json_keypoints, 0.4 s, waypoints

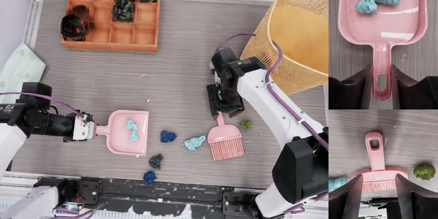R 288 -191 41, -12 -5 -99, 21 -98 3, 48. L 201 215 99, 2 -75 -66, -100 -2 0, 25. Camera 161 -1 751, 18 1 -98, 7 -100 0
{"right": {"points": [302.1, -184.4, 159.8, 281.1, -157.5, 39.7, 295.4, -224.3, 41.7]}, "left": {"points": [199.1, 305.1, 178.6, 178.6, 214.5, 99.3, 223.7, 215.6, 99.3]}}

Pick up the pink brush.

{"right": {"points": [305.6, -188.6, 164.8, 266.3, -162.8, 49.2, 281.3, -229.3, 49.4]}, "left": {"points": [200.6, 304.7, 177.7, 192.0, 214.5, 98.4, 212.0, 214.9, 98.3]}}
